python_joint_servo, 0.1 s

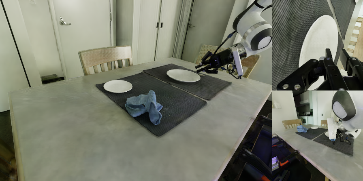R joints -65 37 23 -119 67 131 -57, 533 -254 82, 63 56 -54, 39 36 84, 22. Camera 214 506 320, 65 -60 -47, -66 -75 6
arm.servo_j([-1.131, 0.640, 0.399, -2.073, 1.178, 2.290, -0.988])
arm.gripper.move(0.022)

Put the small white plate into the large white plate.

arm.servo_j([-1.092, 0.622, 0.431, -2.112, 1.218, 2.336, -0.987])
